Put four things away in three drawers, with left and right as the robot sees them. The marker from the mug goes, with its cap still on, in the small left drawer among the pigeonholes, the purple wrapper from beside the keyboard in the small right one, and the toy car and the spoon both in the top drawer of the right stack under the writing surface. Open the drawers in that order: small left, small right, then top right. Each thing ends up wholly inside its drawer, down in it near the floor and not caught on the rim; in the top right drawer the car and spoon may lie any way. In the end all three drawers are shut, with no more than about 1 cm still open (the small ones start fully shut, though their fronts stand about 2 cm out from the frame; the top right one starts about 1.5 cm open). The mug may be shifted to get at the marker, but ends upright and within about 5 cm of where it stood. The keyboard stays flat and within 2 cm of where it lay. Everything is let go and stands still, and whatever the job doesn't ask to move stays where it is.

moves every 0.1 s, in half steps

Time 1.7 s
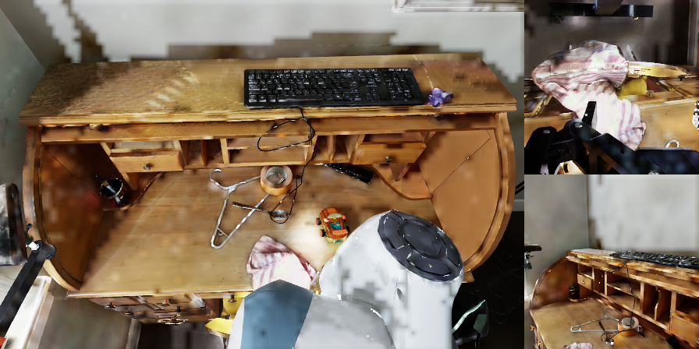C555 R515642267485599492401486504089e500560157

R484506524504498499460
R467514548507496496460
R456520563509496495460
R472514541506498498460
R475510539507498499460
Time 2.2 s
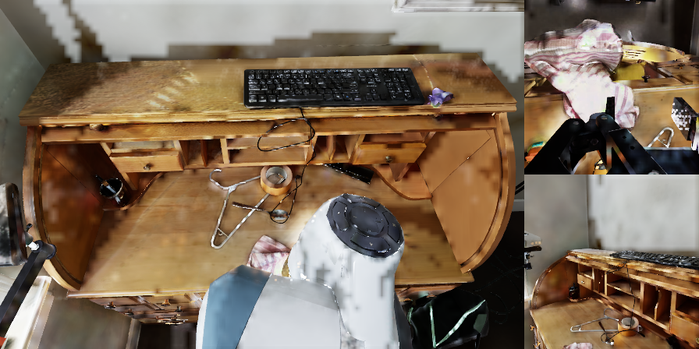C555 R508645277488599498401488500053e501557162

R467510548509498498469
R454518561510496497479
R470514543506498498488
R475510539506498498500
R467510548509496498500
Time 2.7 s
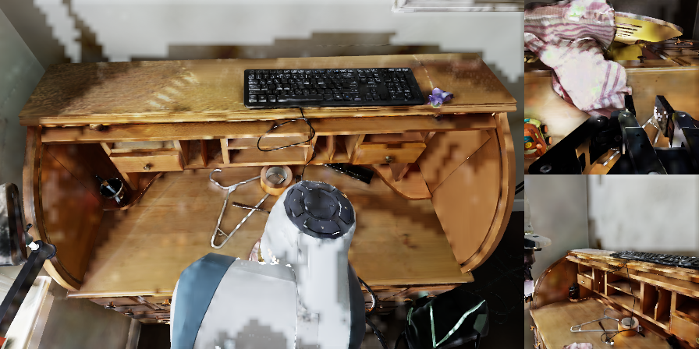C555 R500648289490599505401491496026e502554170

R454518561510496497500
R472514541506498498500
R475510539506498498500
R467510548509498498500
R454518561510496497500
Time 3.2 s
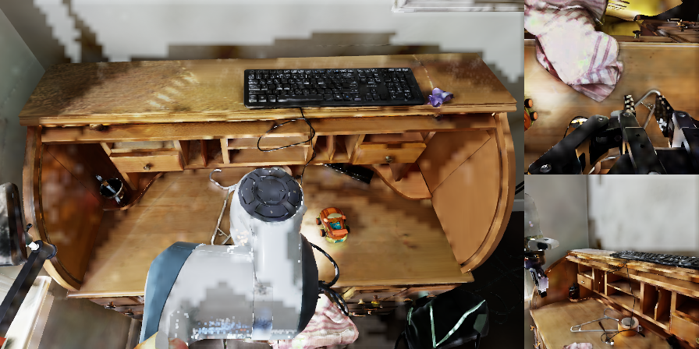C555 R491652302493599512400494492026e501551180

R470514543506498498500
R474508540506498498500
R469510547509496498500
R457518561510496497500
R473516543507498496500
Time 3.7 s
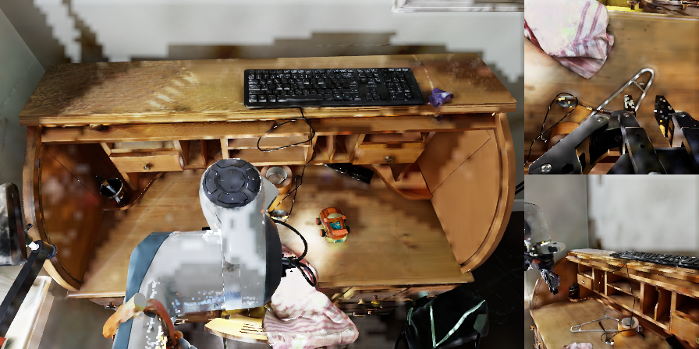C555 R482656315494598519401496489026e499549192

R474508540507498496500
R466510544509496498500
R455518558510494497500
R472516541506496498500
R470510536509496498500
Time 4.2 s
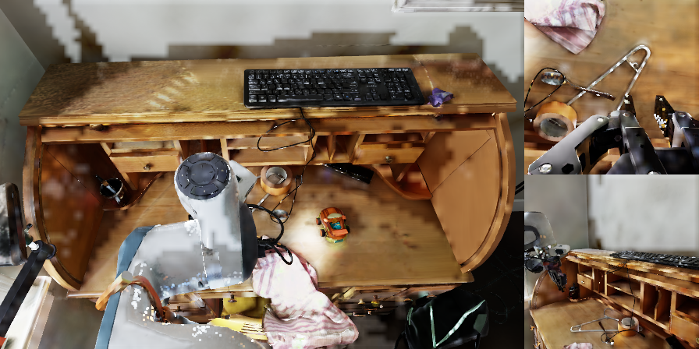C555 R474659325496597525401499485026e497549203

R461510540509494498500
R444520552512494498500
R467516538507496499500
R468510534507494499500
R457508536510492500500
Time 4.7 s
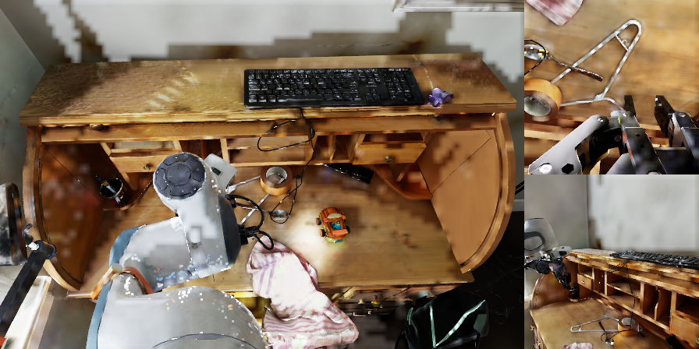C555 R463662335495594533402502479026e495550213

R440518547513490500500
R463518531507494499500
R466510528507494499500
R452508532510490500500
R435520538513488503500
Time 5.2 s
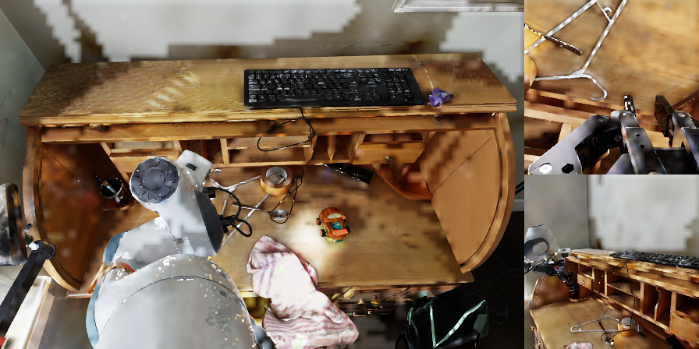C555 R450666344491591540404504471026e492553223

R460518528507492502500
R462510526508492501500
R446508526510488500500
R430518532511486504500
R461516525508492504500
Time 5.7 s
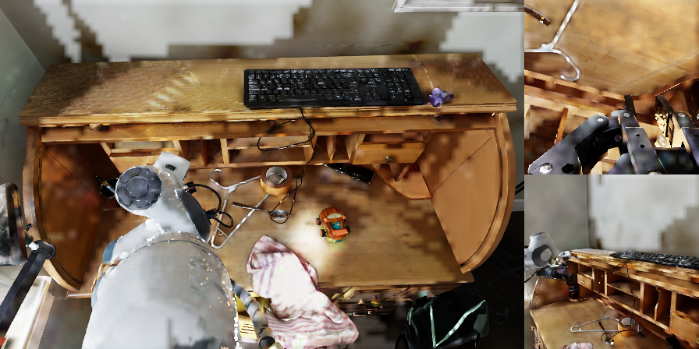C555 R437670350486588546408505462026e489557232

R462508523508492501500
R448510522511488501500
R429518530511486504500
R461516525507490502500
R461510522508490501500
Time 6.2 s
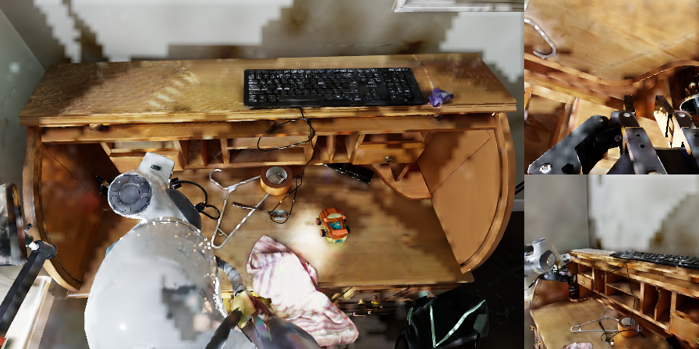C555 R425673357479583551412507453026e484563241

R447508523511488501500
R431520529511486504500
R456516526507490502500
R461508525510490502500
R448508522511488501500
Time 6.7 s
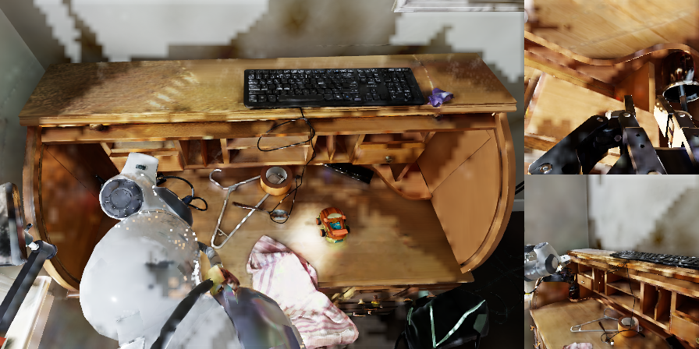C555 R411676362471578555418510444026e479569247

R431520529513486503500
R455516524507492502500
R461510525510490502500
R449510524511488504500
R431518529512486505500
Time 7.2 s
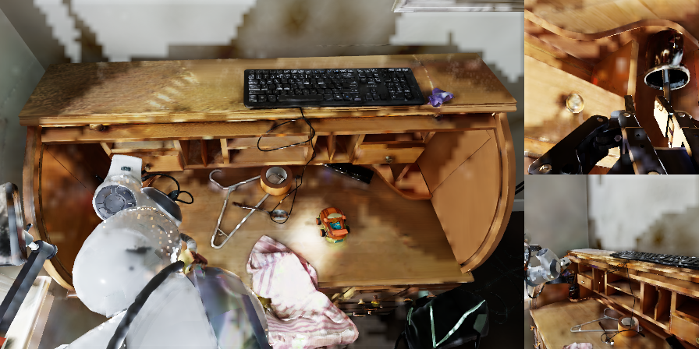C555 R396680368463572558424513436026e471579254

R454516523510490502500
R460510520511492504500
R449514516516490507500
R434524518518488509500
R454520517514492507500
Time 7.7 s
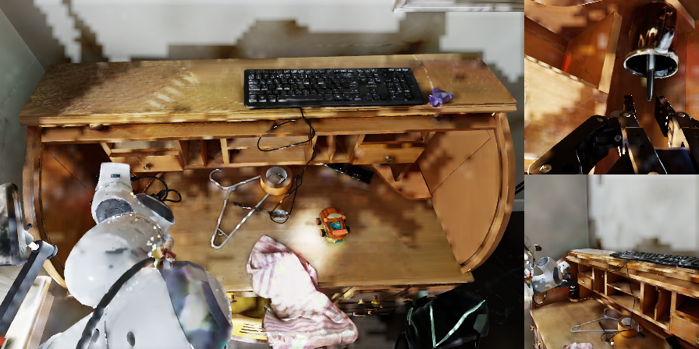C555 R382686372453563562430516431026e461591258

R470506517511494507500
R472502513511496507500
R468514506509496505500
R473512505508496504500
R484502508507496505500
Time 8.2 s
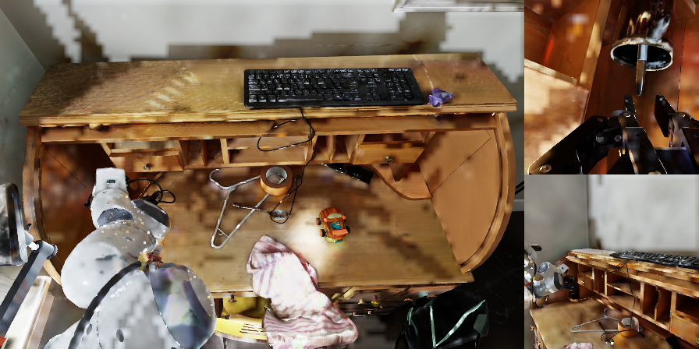C555 R375688374448555565432519429026e456599259

R489502509505498503500
R485506504505498503500
R483504504
R487502506505498503500
R489504506
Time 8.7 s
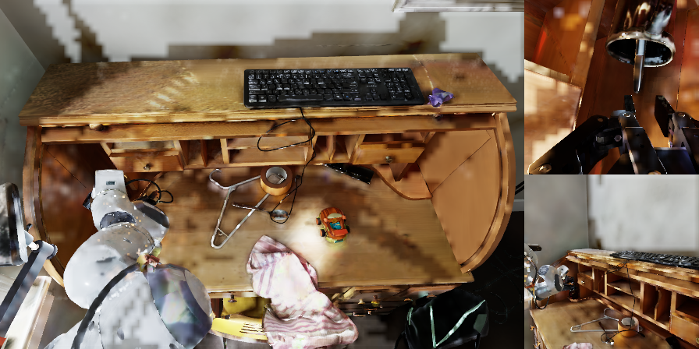C555 R372689375446552566432519429026e455604260

R494502502
hold
hold
hold
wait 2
R487516516500502500500
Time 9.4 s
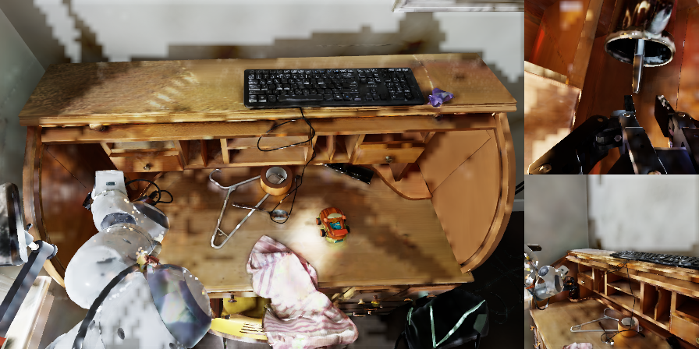C555 R371689375445551566432520429026e454606261

R475530529500504500500
R473526527
R479518522503504500500
R488512523
R482516522500504500500
